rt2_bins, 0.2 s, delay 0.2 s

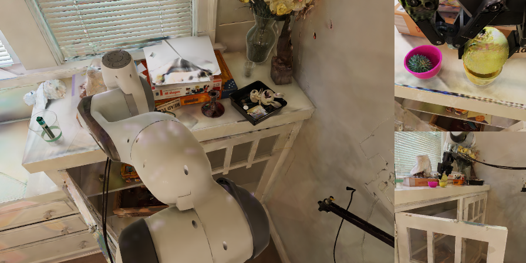R 786 -79 59, 29 0 -96, -5 -100 -2, 59. Camera 148 -3 747, 55 -30 -78, -48 -88 0

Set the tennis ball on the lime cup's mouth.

0 128 128 128 128 128 128 200
